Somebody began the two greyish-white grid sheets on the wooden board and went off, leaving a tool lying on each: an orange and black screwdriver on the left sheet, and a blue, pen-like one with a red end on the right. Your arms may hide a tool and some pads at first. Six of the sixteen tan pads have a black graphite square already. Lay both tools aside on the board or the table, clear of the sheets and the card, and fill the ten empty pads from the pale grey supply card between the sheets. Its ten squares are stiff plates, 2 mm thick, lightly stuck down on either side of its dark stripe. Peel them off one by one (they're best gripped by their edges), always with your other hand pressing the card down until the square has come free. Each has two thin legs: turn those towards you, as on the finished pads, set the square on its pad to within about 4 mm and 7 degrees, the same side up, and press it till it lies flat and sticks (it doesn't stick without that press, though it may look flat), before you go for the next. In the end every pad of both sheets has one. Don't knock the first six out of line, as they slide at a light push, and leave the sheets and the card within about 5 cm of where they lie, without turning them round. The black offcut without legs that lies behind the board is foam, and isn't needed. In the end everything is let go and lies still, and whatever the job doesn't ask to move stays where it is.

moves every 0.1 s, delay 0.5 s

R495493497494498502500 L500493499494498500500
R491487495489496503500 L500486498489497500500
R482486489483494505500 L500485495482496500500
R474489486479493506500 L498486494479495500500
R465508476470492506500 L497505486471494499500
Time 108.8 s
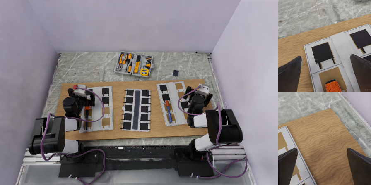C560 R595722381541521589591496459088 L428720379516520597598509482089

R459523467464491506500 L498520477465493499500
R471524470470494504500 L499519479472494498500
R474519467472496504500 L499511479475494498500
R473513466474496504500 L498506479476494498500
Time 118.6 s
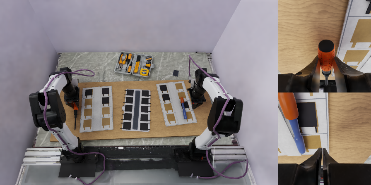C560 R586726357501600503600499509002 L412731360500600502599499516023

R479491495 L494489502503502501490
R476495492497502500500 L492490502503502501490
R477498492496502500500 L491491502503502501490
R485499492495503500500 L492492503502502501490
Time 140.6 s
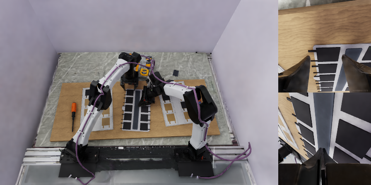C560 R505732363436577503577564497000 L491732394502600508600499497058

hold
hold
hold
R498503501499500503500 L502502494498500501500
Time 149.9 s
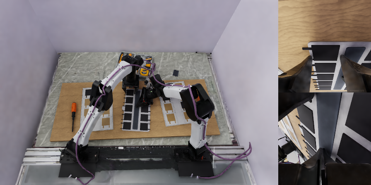C560 R502735364426568501568574499000 L492735389498600503600502498051

R506508501500501496500 L499506498
R506508501500501496500 L499506498
R506508501500501496500 L499506498
R506508501500501496500 L499506498
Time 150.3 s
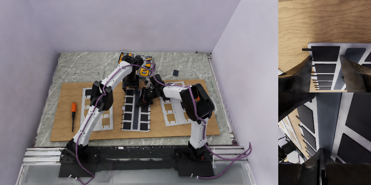C560 R502735364426568501568574499000 L492736389498600503600502498051

R506508501500501496500 L499505498
R506508501500501496500 L499505498
R506508501500501496500 L499505498
R506508501500501496500 L499505498499500499500
R506508501500501496500 L499505498499500497500
R506508501500501496500 L499505498
R506508501500501496500 L499505498
R506508501500501496500 L499505498
R506508501500501496500 L499505498
R506508501500501496500 L499504498
R506508501500501496500 L499504498
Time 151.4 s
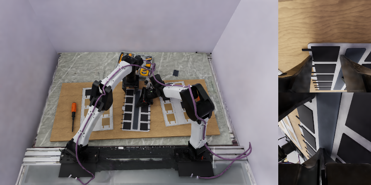C560 R502735364426568501568574499000 L492736389499600503600501498051

R506508501500501496500 L499504498
R506508501500501496500 L499505498
R506508501500501496500 L499504498
R506508501500501496500 L499504498
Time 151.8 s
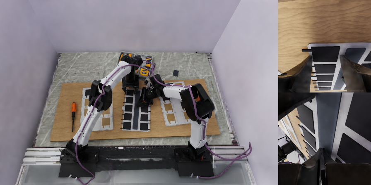C560 R502735364426568501568574499000 L492736389500600503600500498051

R506508501500501496500 L499504498
R506508501500501496500 L499504498
R506508501500501496500 L499504498
R506508501500502496500 L499505498499500500485
R506508501500501496500 L499504498499500500485
R506508501500501496500 L497504498499500501489
R506508501500501496500 L496504498499500502493
R506508501500501496500 L496504498499500502493
R506508501500501496500 L496504498499500502493
R506508501500501496500 L500489502502500500490
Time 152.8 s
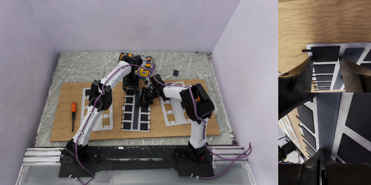C560 R502735364426568501568574499000 L493736389502600502600498498044

R506508501500501496500 L503474506506501498490
R506508501500501496500 L503469506507501497490
R506508501500501496500 L503464506507500497490
R506508501500501496500 L494463502506492497490
R506508501500501496500 L486464499504484498490
R506508501500501496500 L472466494503476498490
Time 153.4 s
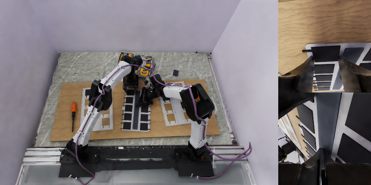C560 R502735364426568501568574499000 L493736389502600502600498498044

R506508501500501496500 L463458494505471497490
R506508501500501496500 L468459500507476496490
R506508501500501496500 L467460504509477496490
R506508501500501496500 L469463505511478495490
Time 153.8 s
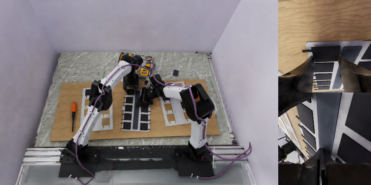C560 R502735364426568501568574499000 L492736388500600501600500501044

R506508501500501496500 L469467502510479496490
R506508501500501496500 L465465502511478496490
R506508501500501496500 L462465507512477495490
R506508501500501496500 L463467506512478496490
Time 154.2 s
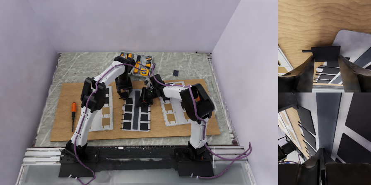C560 R502735364426568501568574499000 L481734383497600496598503520044

R506508501500501496500 L462468504511477496490
R506508501500501496500 L462470503511477497490
R506508501500501496500 L465471502511479497490
R506508501500501496500 L462471502511477498490
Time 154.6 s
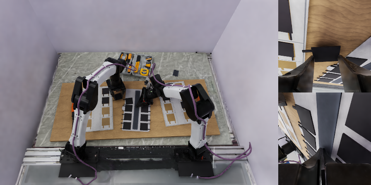C560 R502735364426568501568574499000 L471734379497600495593505537044

R506508501500501496500 L461472502511476498490
R506508501500501496500 L467473502510479498490
R506508501500501496500 L466474502510477499490
R506508501500501496500 L466476502510474499490
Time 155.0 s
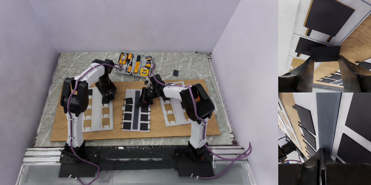C560 R502735364426568501568574499000 L458733376497600495583505555044

R506508501500501496500 L466477500509471499490
R506508501500501496500 L467476500509469500490
R506508501500501496500 L474476503509469500490
R506508501500501496500 L479477503509469500490
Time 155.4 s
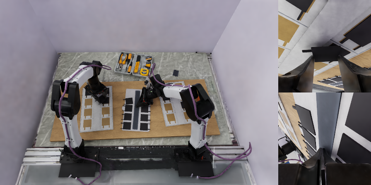C560 R502735364426568501568574499000 L446732374498600496570505571044

R506508501500501496500 L485478504509468500490
R506508501500501496500 L487478505509467500490
R506508501500501496500 L490482506508470501490
R506508501500501496500 L491485507508474501490
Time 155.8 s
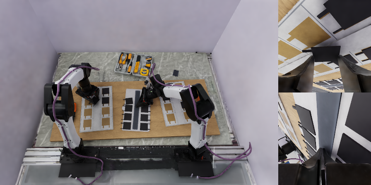C560 R502735364426568501568574499000 L436732371498600495550505586044

R506508501500501496500 L492488507507479501490
R506508501500501496500 L492488507507482501490
R506508501500501496500 L493485508508486501490
R506508501500501496500 L493486508508486501490
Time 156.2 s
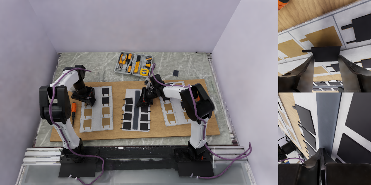C560 R502735364426568501568574499000 L431732369498600494522506597044

R506508501500501496500 L492489507507484501490
R506508501500501496500 L491491507507481502490
R506508501500501496500 L491492506506482502490
R506508501500501496500 L490492506506486503490
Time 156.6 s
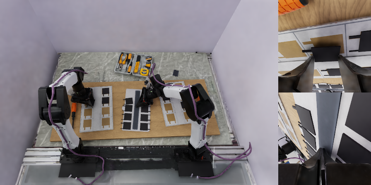C560 R502735364426568501568574499000 L430734368498600493508507599044

R506508501500501496500 L490491506506490503490
R506508501500501496500 L489491507506492503490
R506508501500501496500 L489491507506493503490
R506508501500501496500 L489491507506493503490
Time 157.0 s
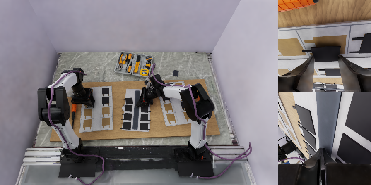C560 R502735364426568501568574499000 L431735368500600493498507600044

R506508501500501496500 L489491507505494504490
R506508501500501496500 L491491506504496503490
R506508501500501496500 L497492504503499502490
R506508501500501496500 L503491501
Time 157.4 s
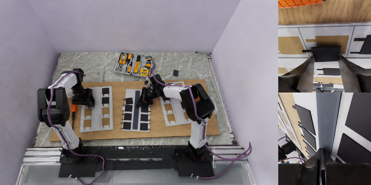C560 R502735364426568501568574499000 L431735367501600493493507600044

R506508501500501496500 L505492500501503499490
R506508501500501496500 L506495499500503498490
R506508501500501496500 L505498499499503498490
R506508501500501496500 L504499499
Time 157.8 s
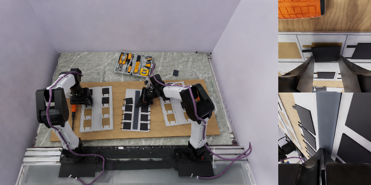C560 R502735364426568501568574499000 L427735369496600497485502599044

R506507501500501496500 L504499499
R506508501500501496500 L503499500
R506508501500501496500 L503499501
R506508501500501496500 L503500501
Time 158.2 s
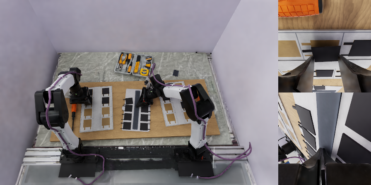C560 R502735364426568501568574499000 L427733370496600499485500599044

R506508501500501496500
R506508501500501496500
R506508501500501496500
R506508501500501496500
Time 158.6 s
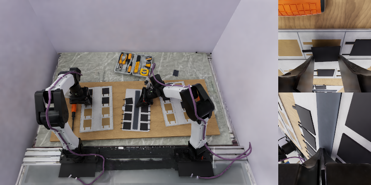C560 R502735364426568501568574499000 L427733369497600499486501599044

R506508501500501496500
R506507501500501496500
R506508501500501496500
R506508501500501496500
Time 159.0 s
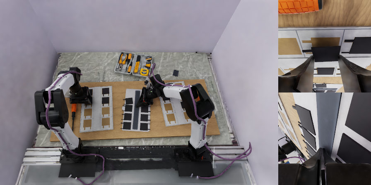C560 R502735364426568501568574499000 L427732370498600499487501599043

R506508501500501496500
R506508501500501496500 L498504499
R506508501500501496500 L496506499
R506508501500501496500 L496506498
R506508501500501496500 L496508499501500500490
R506507501500501496500 L497510498
R506508501500501496500 L498510498
R506508501500501496500 L498509497
R506508501500501496500 L498507498
R506508501500501496500 L498506498
R506508501500501496500 L498506497
R506507501500501496500 L498506497
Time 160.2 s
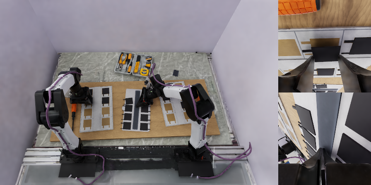C560 R502735364426568501568574499000 L427733370498600500488500599043

R506508501500501496500 L498505497
R506508501500501496500 L498503498
R506508501500501496500 L498501500
R506508501500501496500
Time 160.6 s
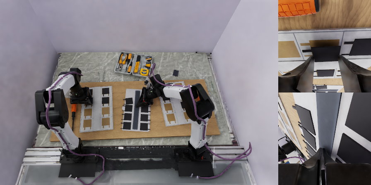C560 R502735364426568501568574499000 L427734370498600500488499599044

R506508501500501496500
R506508501500501496500
R506508501500501496500
R506507501500501496500
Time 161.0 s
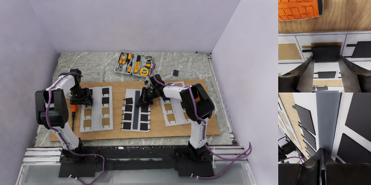C560 R502735364426568501568574499000 L427735369498600500488500599044

R506508501500501496500
R506508501500501496500 L499500499
R506508501500501496500 L497500500500499500490
R506508501500501496500 L498500499
R506508501500501496500
R506508501500501496500
R506508501500501496500
R506508501500501496500
R506508501500501496500
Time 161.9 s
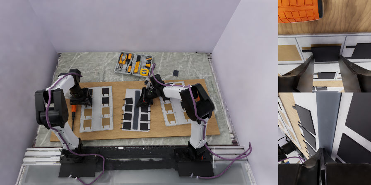C560 R502735364426568501568574499000 L427735369498600500487500599044

R506508501500501496500
R506508501500501496500
R506508501500501496500
R505507501500501496500
R505508501500501496500
R506508501500501496500
R506508501500501496500
R506508501500501496500 L500499501501500501518
R506508501500501496500 L500499501501500501518
R505507501500501496500 L500499501500500500515
R506508501500501496500 L499499501
R506508501500501496500 L499499501
R506508501500501496500
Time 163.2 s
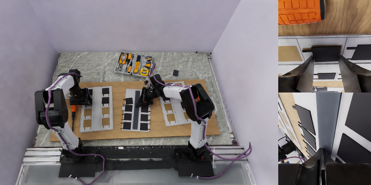C560 R502735364426568501568574499000 L426735369498600500487500599044

R505507501500501496500
R506508501500501496500 L500488503504500501500
R506508501500501496500 L500478506508500501500
R506508501500501496500 L500478506508500501500
R506508501500501496500 L499480505507500501500
R506508501500501496500 L499491502503500501500
R505508501500501496500 L500500500
R505508501500501496500 L500501500499500500460
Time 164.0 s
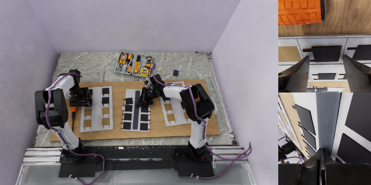C560 R502735364426568501568574499000 L426735369498600500487500599060

R506508501500501496500 L499500500499499500460
R506508501500501496500 L499500500499499500470
R506508501500501496500
R506507501500501496500
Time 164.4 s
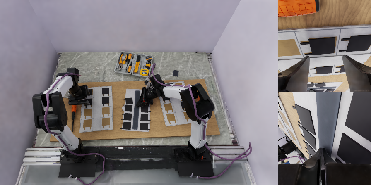C560 R502735364426568501568574499000 L426731370497600506487494599060

R506507501500501496500
R505508501500501496500
R506508501500501496500
R506508501500501496500 L500505500498500500500
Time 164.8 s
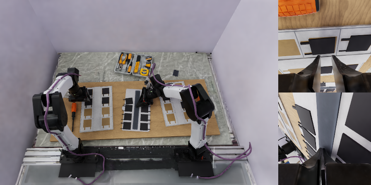C560 R502735364426568501568574499000 L426731370497600506487494599020

R506508501500501496500 L500510499497500500500
R505507501500501496500 L500513498496500500500
R506508501500501496500 L500512497496500500500
R506508501500501496500 L500509498
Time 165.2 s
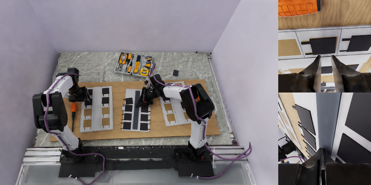C560 R502735364426568501568574499000 L426731370497600505487495599019

R506508501500501496500 L500508498497500500500
R506508501500501496500 L499509498
R505508501500501496500 L499511497496500500500
R506508501500501496500 L500509498
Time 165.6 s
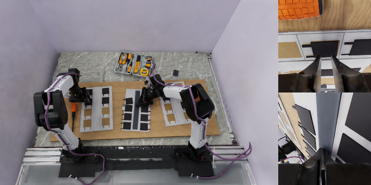C560 R502735364426568501568574499000 L426734369498600501487499599019

R506508501500501496500 L500508498
R506507501500501496500 L500509497
R506507501500501496500 L499509498
R506508501500501496500 L499509498
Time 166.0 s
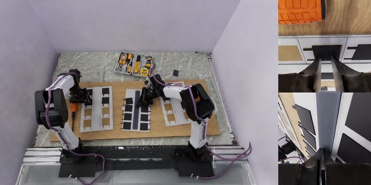C560 R502735364426568501568574499000 L426735369498600499487501599019

R505508501500501496500 L500508498
R506508501500501496500 L500508498
R506508501500501496500 L500508498
R505507501500501496500 L499508498
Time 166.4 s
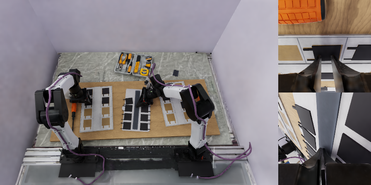C560 R502735364426568501568574499000 L426735369498600498487502599019

R506508501500501496500 L499508498
R505508501500501496500 L499508497
R506508501500501496500 L500508497
R506508501500501496500 L500508497
R506508501500501496500 L500508497
R506508501500501496500 L499493504504500501500
R506508501500501496500 L498478510510500501500
R505507501500501496500 L498475509509500501500
R506508501500501496500 L498472508507500501500
R506508501500501496500 L500472505505500501500
R506508501500501496500 L500474502503500501500
R506507501500501496500 L508476498502508501500
R506508501500501496500 L516477497501516501500
R506508501500501496500 L530476500503522501533
R505508501500501496500 L540477501503526500533
R506508501500501496500 L534482500503522500523
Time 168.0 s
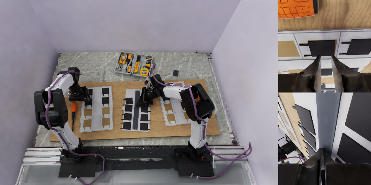C560 R502735364426568501568574499000 L426732371498600501487499599019

R506508501500501496500 L535486500502520500500
R506508501500501496500 L536490500502519500500
R505507501500501496500 L540492501501519500500
R505508501500501496500 L544493501501520500500
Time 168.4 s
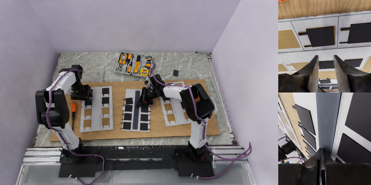C560 R502735364426568501568574499000 L432728371498600501499499600039

R505508501500501496500 L544493502501520500500
R506508501500501496500 L542493502502520500500
R506508501500501496500 L543493502502520500500
R506508501500501496500 L544493502502521499500
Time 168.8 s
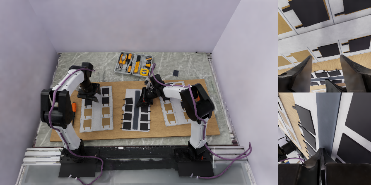C560 R502735364426568501568574499000 L444726372498600503518497598051

R505508501500501496500 L541493502502520499500
R506508501500501496500 L541494502502521500500
R506508501500501496500 L542495501501523500500
R506508501500501496500 L532494501501519500500
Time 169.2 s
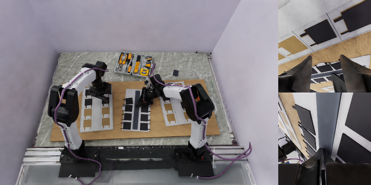C560 R502735364426568501568574499000 L458726373499600504537497593051

R505507501500501496500 L529495500501522500500
R505508501500501496500 L526496499501524500500
R506508501500501496500 L526495500502528500500
R506508501500501496500 L524496500502530500500
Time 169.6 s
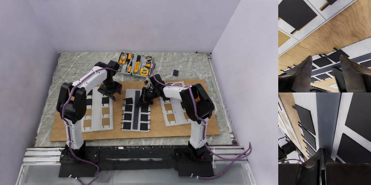C560 R502735364426568501568574499000 L472726375500600505554496584051

R505508501500501496500 L519496497502531500500
R505508501500501496500 L514494498502531500500
R506508501500501496500 L508499497501528500500
R505507501500501496500 L506502496500524500500
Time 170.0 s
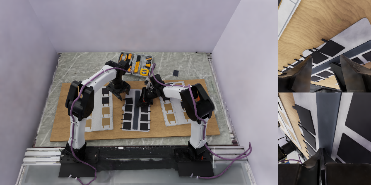C560 R502735364426568501568574499000 L482727376501600505570496572051

R506508501500501496500 L504505494499521500500
R506508501500501496500 L505505495499517500500
R506508501500501496500 L505501497500514499500
R505508501500501496500 L506499499501514498500
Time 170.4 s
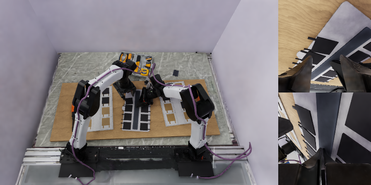C560 R502735364426568501568574499000 L489728376502600506586495551051

R505508501500501496500 L507498500501515498500
R506508501500501496500 L507499500502516498500
R506507501500501496500 L508501500501516498500
R505507501500501496500 L507499499501513498500
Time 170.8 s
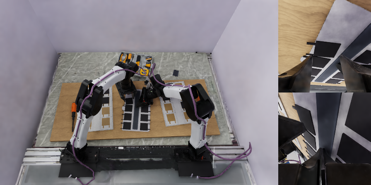C560 R502735364426568501568574499000 L489732375500600503593499536051

R505508501500501496500 L506496501502509497500
R506508501500501496500 L505494502502506497500
R506507501500501496500 L506492503503504497500
R505507501500501496500 L505492502502504497500
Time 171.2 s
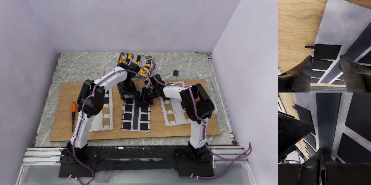C560 R502735364426568501568574499000 L490734374500600502597500526051

R505508501500501496500 L505492502502503497500
R506508501500501496500 L505492502502503497500
R506508501500501496500 L505492502502502497500
R505507501500501496500 L504492503502501498500
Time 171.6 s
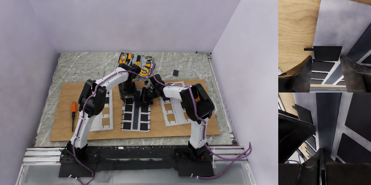C560 R502735364426568501568574499000 L490736373499600501598501519051

R505508501500501496500 L503493502
R506508501500501496500 L502494502
R506508501500501496500 L500496500
R505508501500501496500 L500496500
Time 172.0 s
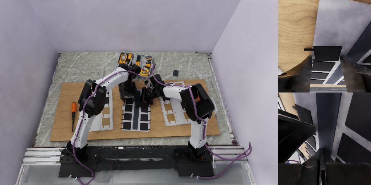C560 R502735364426568501568574499000 L490735373500600501599500517051

R505508501500501496500 L500496500
R505508501500501496500 L500496500
R506508501500501496500 L500497500
R506508501500501496500 L500497501
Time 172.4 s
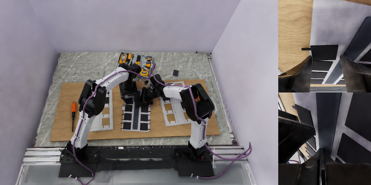C560 R502735364426568501568574499000 L491734374501600502599499516051

R505508501500501496500 L500497501
R506508501500501496500 L500497500
R506508501500501496500
R505508501500501496500
R505508501500501496500
R506507501500501496500
R506508501500501496500
R505508501500501496500
R505508501500501496500
